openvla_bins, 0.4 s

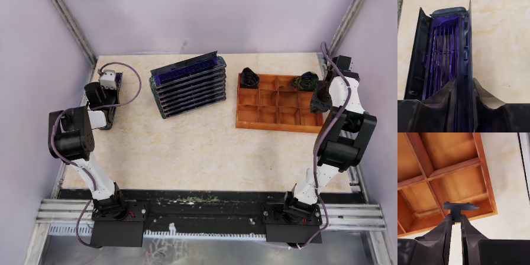R 444 -91 988, 16 12 98, 91 37 -19, 11. L -364 -171 1117, 1 -64 77, 99 9 6, 18. Camera 956, -6 -48 -88

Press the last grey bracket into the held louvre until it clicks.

109 129 114 121 107 87 15 136 135 85 130 138 144 0
